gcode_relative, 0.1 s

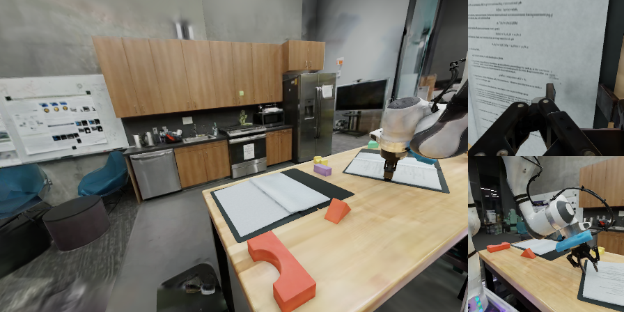R 320 -382 24, 8 -44 -89, -15 88 -45, 45. Camera 152 499 369, 81 -51 -30, -56 -82 -10

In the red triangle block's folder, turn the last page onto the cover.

G91 G1 X0.1 Y-1.5 Z3.3 A0.0 B0.0 C0.0 S45.0
